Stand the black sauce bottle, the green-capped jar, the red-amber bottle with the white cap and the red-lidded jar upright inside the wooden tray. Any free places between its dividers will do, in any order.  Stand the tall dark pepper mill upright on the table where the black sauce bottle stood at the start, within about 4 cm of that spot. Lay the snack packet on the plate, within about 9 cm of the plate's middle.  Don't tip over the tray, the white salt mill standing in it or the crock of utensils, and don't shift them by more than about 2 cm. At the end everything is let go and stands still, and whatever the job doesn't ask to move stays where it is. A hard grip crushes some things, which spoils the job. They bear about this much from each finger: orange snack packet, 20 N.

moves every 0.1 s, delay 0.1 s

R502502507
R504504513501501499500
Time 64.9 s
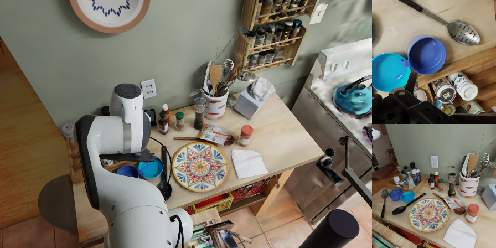C552 R439706371475597499403475498089e484637255

R510510532502502498500
R517515548502503497500
R524520563503504495470
R527523573503504494470
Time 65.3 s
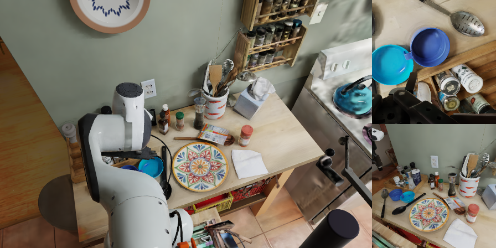C552 R442709380476597503403476500085e482633262

R529523578503504492473
R529523580503504492483
R529523581503504491492
R528523581504505491500
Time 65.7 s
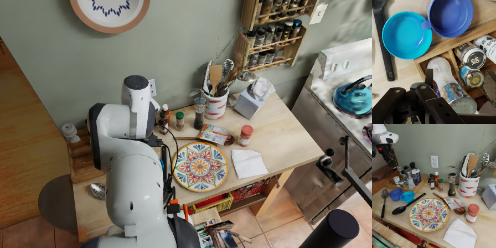C552 R449717400483598509402482505058e477624279

R528523582504505491500
R528523581504505491500
R528523581504506491500
R527524582504507491500
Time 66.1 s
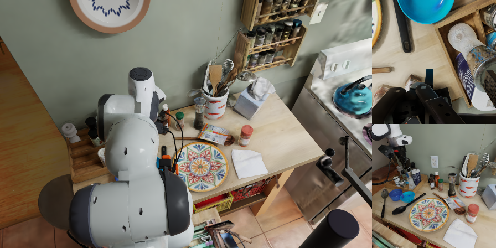C552 R457724421491599514401490510058e473620299

R527524582504507492500
R526525582504506492500
R525524578504505493500
R523523574503505494500
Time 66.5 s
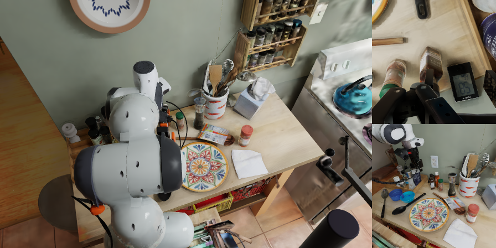C552 R464731441499598518401496515058e470621319

R518519558502504496500
R513515543502503497500
R509508527502502498500
R506502517
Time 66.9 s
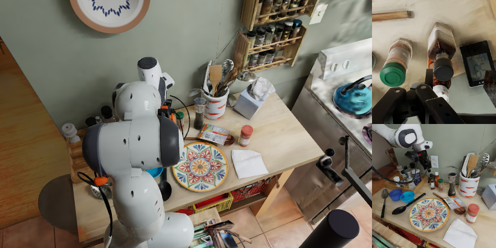C552 R467737453502598519402498518058e469624332

R505497511
R505495508
R505495507
R506496507
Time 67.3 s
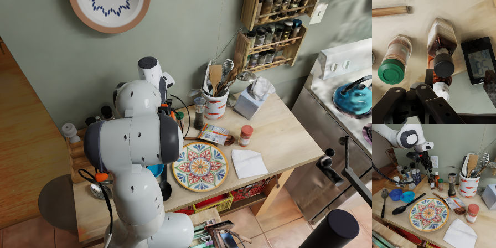C552 R468737455502598520402499518058e469624334

R505497506
R503499504
R502500502
R500501501
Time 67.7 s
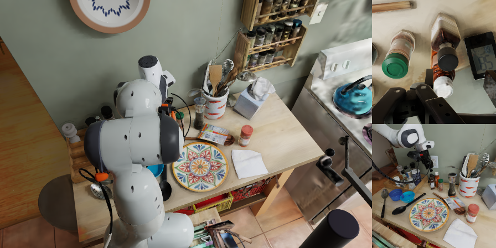C552 R469736456503598521402499519058e469625334

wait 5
R501505499
R503510498
R504523500
R505534501
R504538502
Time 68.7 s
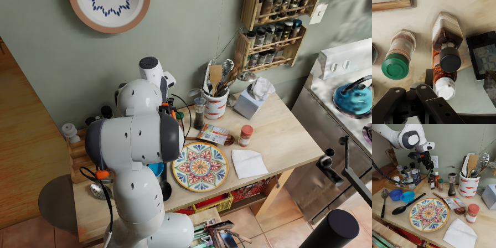C552 R470740457504598521402499519058e469626337

R503538502
R502529501
R501520500
R501510499
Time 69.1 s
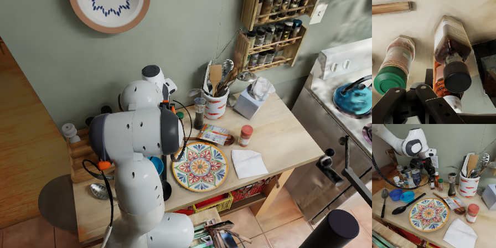C552 R470751458504598521402500519058e469628343

R501503499
hold
R501499498
R501499498500499500460
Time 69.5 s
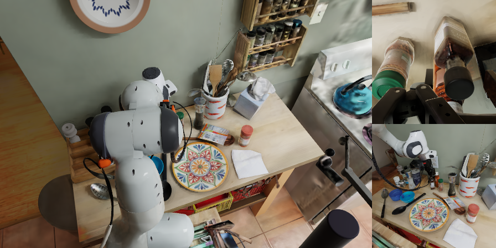C552 R471752458504598521402500519058e469629344

R501499498500499500460
R501500498500499500460
R501500498500499500469
R501500498500499500478
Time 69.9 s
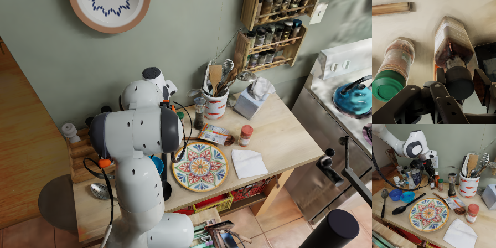C552 R471752458504598521402500519028e469629344

R500500498500499500486
R500500498500499500487
R500500498500500500487
R500500498
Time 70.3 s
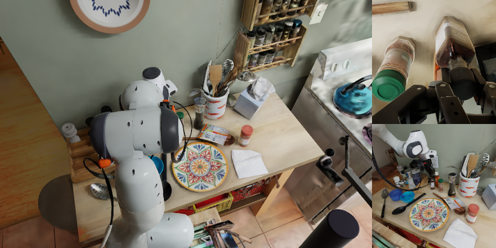C552 R471752458504598521402500518028e469629344

R500500497
R500500497
R500500497
R500500498
R500500498
hold
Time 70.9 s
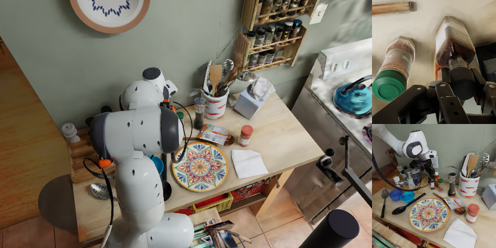C552 R471752458504598521402500519028e469629343

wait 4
R498493499
R497486499
R495471498499499501490
R494456497499498501490
R488438496499495501490
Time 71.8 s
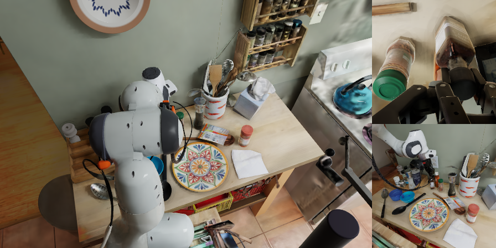C552 R470749457504598521402500518028e469627340

R482424496499493501490
R472419494499490501490
R465418493499488501490
R457424490499487500490
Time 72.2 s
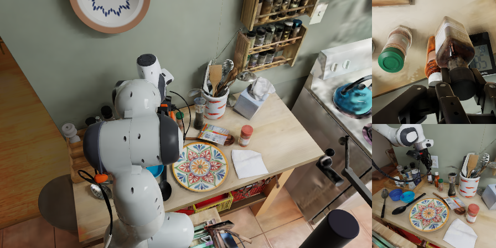C552 R465729455502598521401500510028e469623331

R452430488499487500490
R445438486499486500490
R441444485499486500490
R437452484499486501490
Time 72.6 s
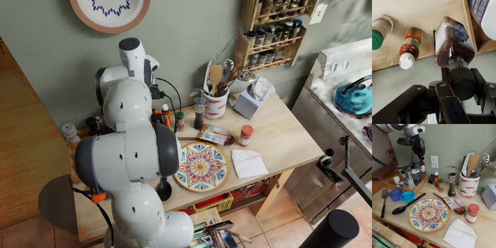C552 R449711451499598522400500497028e468621321

R434458483499486501490
R431467482498486500490
R429473481498486500490
R427481481498487500490
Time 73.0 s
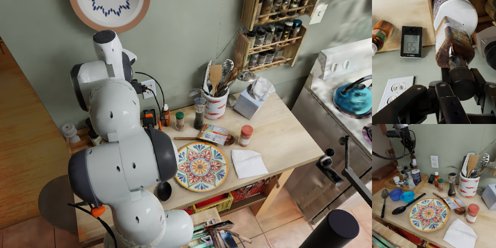C552 R429702444496598521402500482027e466620317

R427487481499487500490
R427494482499489500490
R427500482499490500490
R427509485499491500490
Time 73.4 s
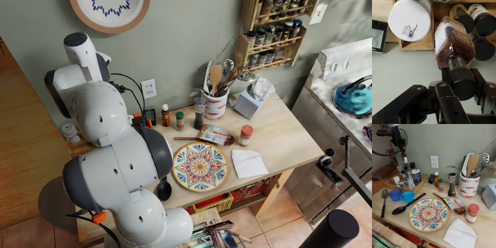C552 R407701436493598520405500468027e464620316

R427516489499491500490
R429525493500492500490
R431532498501493501490
R438542502501494500490
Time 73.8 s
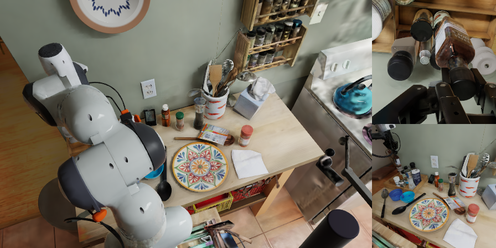C552 R387709428491598517409499458027e460621320

R445550505502494500490
R459556510502495500490
R470560512502496500490
R482550513502498500490
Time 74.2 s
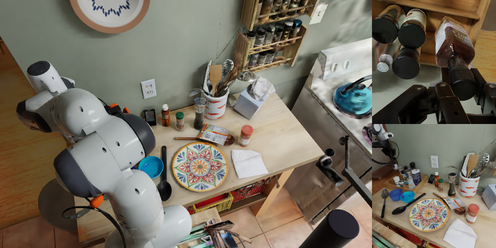C552 R375726426490598516413499451027e455624328

R489538512
R492518511
R493504510
R494495510503501501490
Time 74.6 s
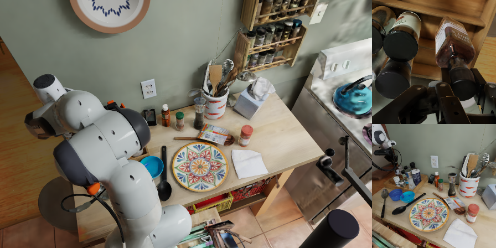C552 R373737427490598515413499450027e452627334

R494493509503501501490
R495494508
R496495506
R497497504
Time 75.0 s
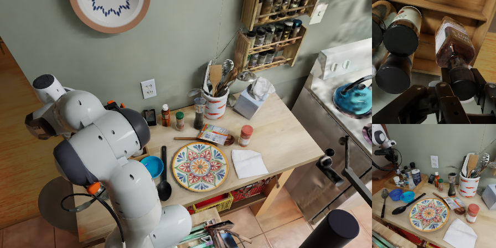C552 R372736429490598518413500451027e452627334

R498499502
hold
R501502501
R501503501
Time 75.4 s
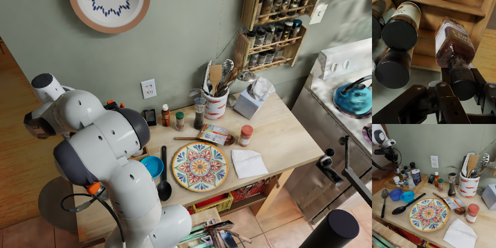C552 R372735429489598518413499451027e452627335

R501502501
hold
hold
hold
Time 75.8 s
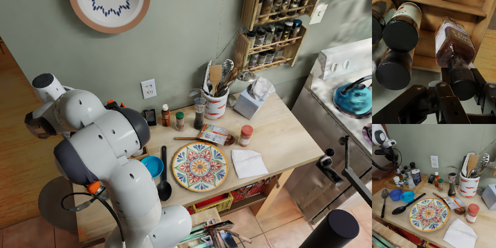C552 R372736429489598518413499451027e451627335

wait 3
R500503499
R498507499
R498511499
R498515499
R498523500
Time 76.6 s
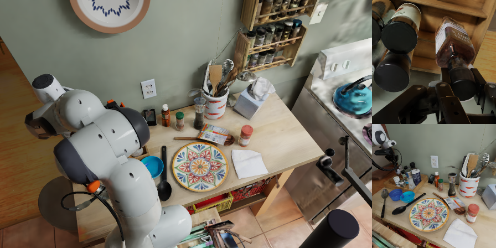C552 R372738429490598517413500450027e451628336

R498530500
R497531501
R498530500
R499522499
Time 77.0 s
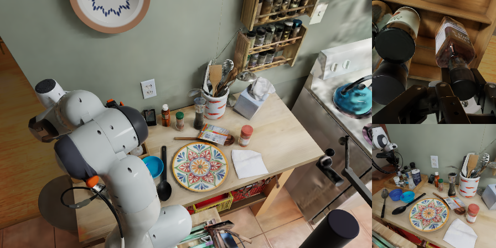C552 R371746429490598516413500450027e449630340

R500514499
R501507499
R502504499
R502502499502501501527
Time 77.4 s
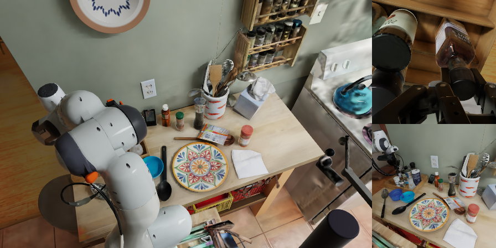C552 R371749429490598516413499450027e449631342

R502502499502501501527
R502502499502501501526
R503503498501501501517
R503503497501501500508
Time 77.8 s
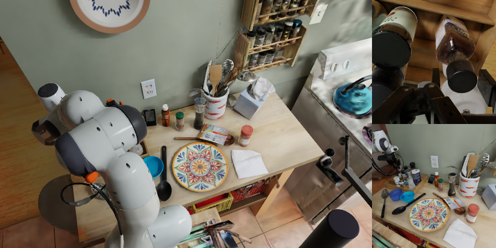C552 R371749430489598517413499450054e448631342

R503503496
R502501496
R501500496
R502498498
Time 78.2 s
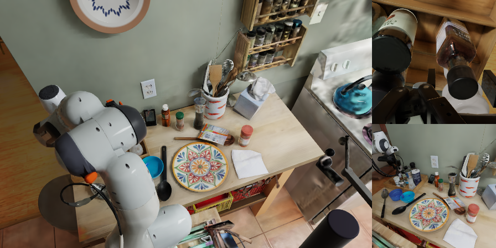C552 R371750429489598517413499451054e448631341

R502498499
R501498500
hold
hold
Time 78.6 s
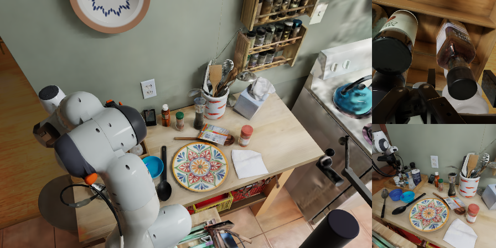C552 R371749429490598518413500451054e449631341

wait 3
R501494499
R501486498
R504475496
R507466494
R522465497498501500500
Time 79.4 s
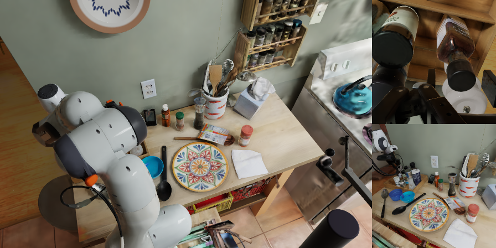C552 R371745430489597520413500451054e450629338

R535467501497502500500
R554474510497503500500
R567480516497503500500
R574488520497504500500
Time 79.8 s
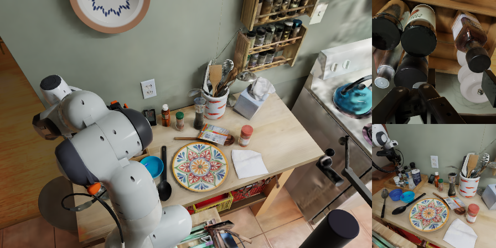C552 R383736434490597521411501455054e454626333

R576492520496504500500
R574497520496505500500
R572499520496505501500
R570502521497506501500
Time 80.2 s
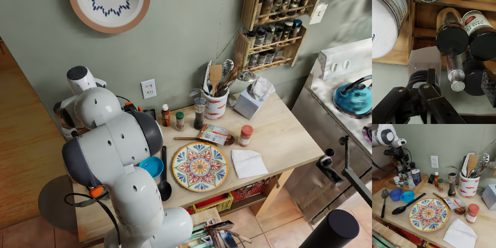C552 R407734442493597521408502461054e460624331

R569503521497506501500
R568504522497506502500
R567504524497506502500
R567505525498506503500
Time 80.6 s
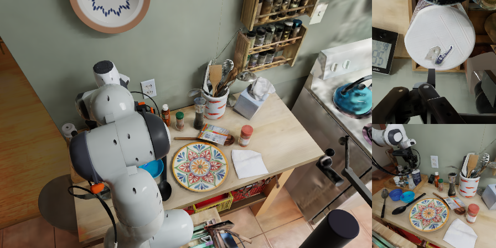C552 R430735449495598521405502469054e463624332

R566506527498506502500
R565506530498506503500
R564506534498506503500
R564504537498505503500
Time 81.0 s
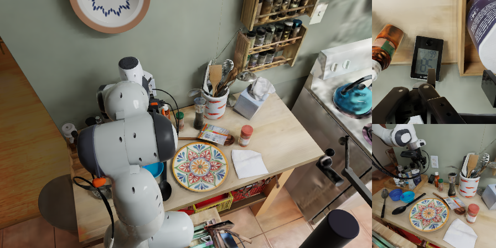C552 R452736455497598521402502478054e467625334

R564502538498505503500
R555501534498503503500
R545500530498502503500
R525503522497500503500
